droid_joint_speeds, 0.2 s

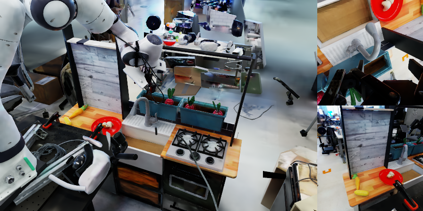R joints -38 33 14 -108 27 141 -30, 614 -216 291, 25 34 -91, 26 88 40, 88. Camera -316 -713 927, 75 32 -58, 39 -92 0

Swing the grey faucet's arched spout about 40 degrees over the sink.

[-0.01, 0.02, 0.01, 0.02, 0.01, -0.02, -0.01, 0.00]
